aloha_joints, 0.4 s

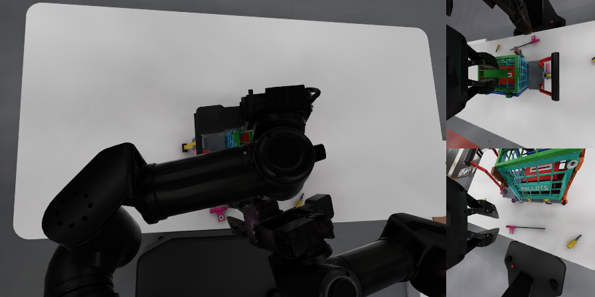R joints -40 -22 86 -131 -127 -82 -81, 271 53 103, 12 32 -94, -95 -23 -20, 30. L joints -65 17 -73 -104 165 -81 79, 436 -32 169, 1 -26 -96, 100 4 0, 24. Camera 300 194 843, 15 -18 -97, -3 -98 18
[-1.126, 0.292, -1.273, -1.815, 2.883, -1.421, 1.381, 0.25, -0.700, -0.381, 1.505, -2.286, -2.209, -1.432, -1.418, 0.32]

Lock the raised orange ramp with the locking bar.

[-1.126, 0.292, -1.273, -1.815, 2.883, -1.421, 1.381, 0.00, -0.610, -0.371, 1.451, -2.207, -2.272, -1.371, -1.331, 0.32]
